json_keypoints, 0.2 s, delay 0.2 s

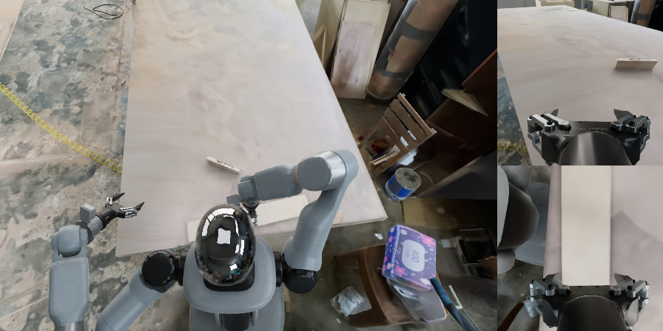R 257 -63 842, -1 -1 -100, 97 25 -1, 101. L 297 431 939, 73 -35 -59, -41 -91 3, 101. Camera -92 -43 1996, 46 -1 -89, 1 -100 1
{"right": {"points": [258.8, -61.3, 961.8, 198.9, -77.5, 842.7, 315.8, -47.7, 841.0]}, "left": {"points": [209.6, 472.6, 1010.1, 272.4, 375.8, 941.2, 321.8, 486.2, 937.5]}}

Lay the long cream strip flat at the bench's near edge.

{"right": {"points": [257.0, -61.0, 948.7, 196.5, -77.1, 829.9, 313.5, -47.3, 827.6]}}
